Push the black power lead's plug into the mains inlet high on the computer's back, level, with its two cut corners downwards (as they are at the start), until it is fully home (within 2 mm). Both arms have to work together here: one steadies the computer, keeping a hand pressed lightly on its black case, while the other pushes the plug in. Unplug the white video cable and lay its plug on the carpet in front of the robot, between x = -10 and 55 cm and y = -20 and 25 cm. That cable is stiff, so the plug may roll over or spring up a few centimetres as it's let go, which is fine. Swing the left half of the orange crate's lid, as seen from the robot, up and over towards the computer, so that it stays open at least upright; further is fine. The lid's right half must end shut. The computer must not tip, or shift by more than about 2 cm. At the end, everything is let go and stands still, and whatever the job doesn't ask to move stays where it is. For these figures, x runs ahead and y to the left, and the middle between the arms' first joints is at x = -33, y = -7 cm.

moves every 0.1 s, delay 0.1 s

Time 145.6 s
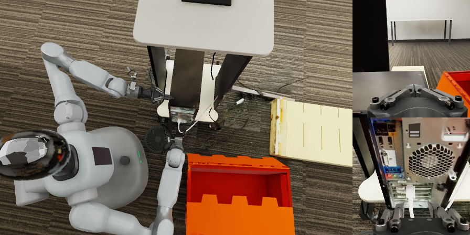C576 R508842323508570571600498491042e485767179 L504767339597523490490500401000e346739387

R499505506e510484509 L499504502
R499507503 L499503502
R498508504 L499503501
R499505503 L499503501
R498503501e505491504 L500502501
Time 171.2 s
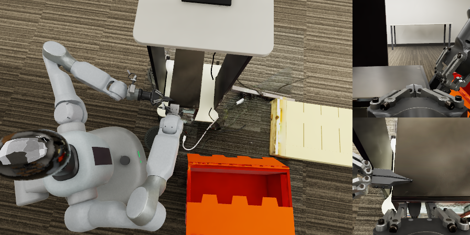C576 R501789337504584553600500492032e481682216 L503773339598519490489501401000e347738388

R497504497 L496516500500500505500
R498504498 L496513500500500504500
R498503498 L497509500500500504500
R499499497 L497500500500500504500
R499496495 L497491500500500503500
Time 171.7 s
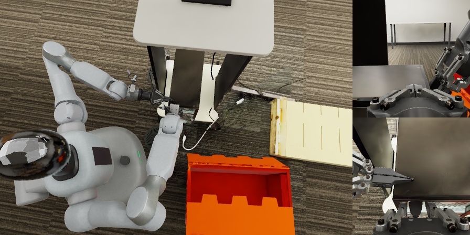C576 R500790337504585553600500493032e480681215 L503773339597521490489500401000e346738387

R499488491 L491485499500500501540
R498483488 L486479498500500499540
R494481482 L478482497500500499540
R489483479e486481480 L476487496500500499523
R491488483e486482486 L482493497500500499511
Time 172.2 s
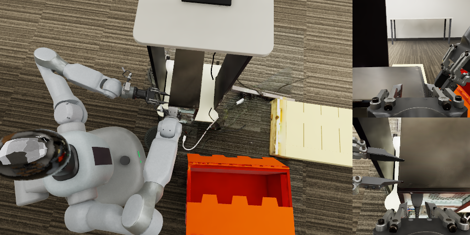C576 R498784331503585553600500493032e478677210 L496768338596524490490500401042e336742381

R493494485500500500528 L490495498
R492497485500500500528 L494496499
R492496487500500500521 L495496499
R494496489500501500506e490489493 L496497499
R496497491e489489496 L496497499
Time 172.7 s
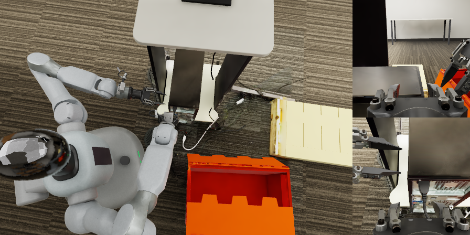C576 R493781324503585553600501493059e473672204 L491767338597524490490500401049e329744375

R497498493 L497497499
R497500495 L499497499
R497498495 L500498500
R498498495
R498498495e492492498
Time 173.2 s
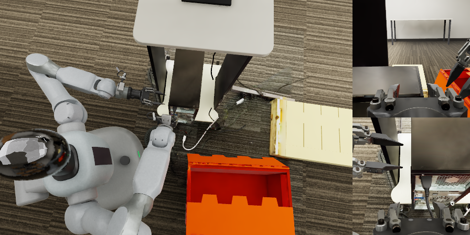C576 R491780321503585552600501493059e470669202 L490766338597524490490499401049e328744374

R498498495e491492500
R499500496
hold
hold
hold
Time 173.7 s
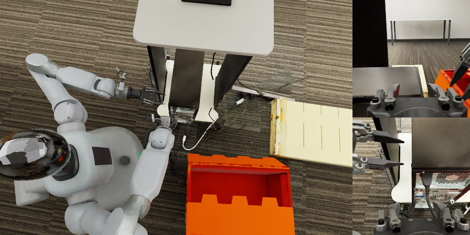C576 R491779320504585552600501492059e468667202 L490766338597523490490500401049e328744374

hold
hold
hold
hold
hold
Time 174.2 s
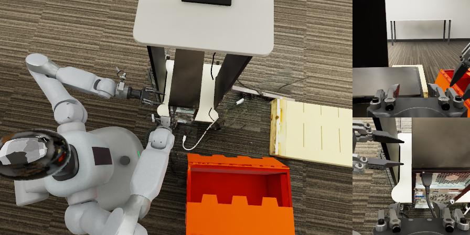C576 R491779320504585552600501492059e468667202 L490766338597523490490500401049e328744374

hold
hold
hold
hold
hold
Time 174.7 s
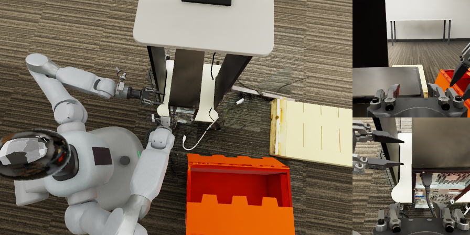C576 R491779320504585553600501492059e468667202 L490766338597523490490500401049e328744374

done
